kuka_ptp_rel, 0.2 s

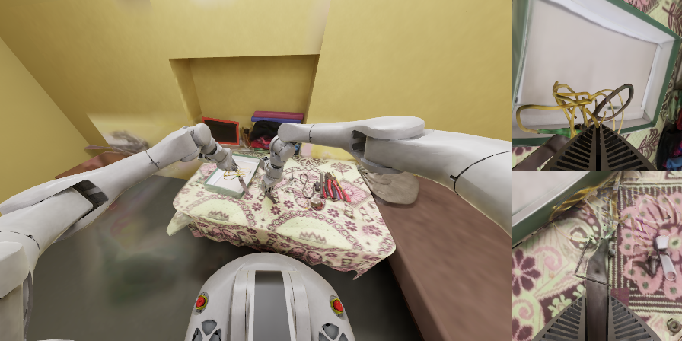R joints 34 -13 -103 -57 113 -59 -21, 604 -12 17, 21 13 -97, 55 -84 1, 23. L joints -2 54 56 -109 -168 -38 58, 659 163 140, 52 -25 -82, 84 -3 54, 1. Base. Camera 46 26 617, 78 3 -62, 2 -100 -2

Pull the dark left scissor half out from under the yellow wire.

R: PTP_REL {A1 0.00, A2 -0.03, A3 0.00, A4 -0.10, A5 0.00, A6 0.02, A7 -0.10}
R: GRIP(19.4)
L: GRIP(0.0)
